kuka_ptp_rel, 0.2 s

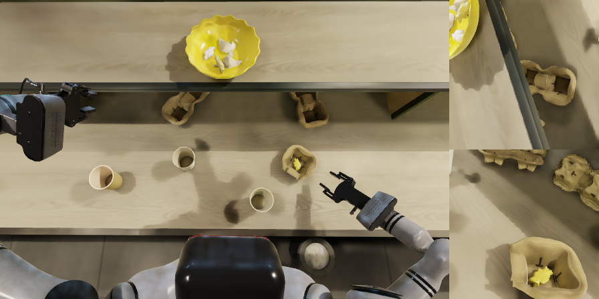R joints -16 106 -47 -92 -99 -94 84, 274 -343 79, 63 47 -62, 73 -63 25, 45. L joints -41 -49 64 93 91 108 -102, 399 300 375, 55 -22 -81, -75 30 -59, 31. Camera 143 -10 858, 29 1 -96, 1 -100 -1

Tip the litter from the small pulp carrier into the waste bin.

R: PTP_REL {A1 0.12, A2 5.79, A3 -3.60, A4 -5.84, A5 -2.55, A6 1.59, A7 0.03}
R: GRIP(46.3)
L: GRIP(31.6)
